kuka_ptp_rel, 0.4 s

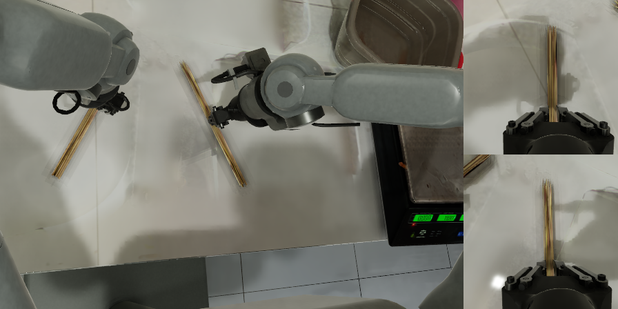R joints 55 60 -111 110 153 -25 35, 434 -107 23, 16 7 -98, 39 -92 -1, 14. L joints 119 72 -55 -103 -146 26 -17, 454 129 24, 16 -8 -98, -45 -89 0, 14. Camera 140 203 841, 24 -38 -89, -9 -93 37

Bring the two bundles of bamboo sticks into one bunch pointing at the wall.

R: PTP_REL {A1 -2.52, A2 4.62, A3 3.19, A4 -1.56, A5 11.54, A6 8.73, A7 6.87}
R: GRIP(0.0)
L: PTP_REL {A1 0.03, A2 -0.02, A3 -0.07, A4 -0.02, A5 0.00, A6 0.04, A7 -0.11}
L: GRIP(0.0)
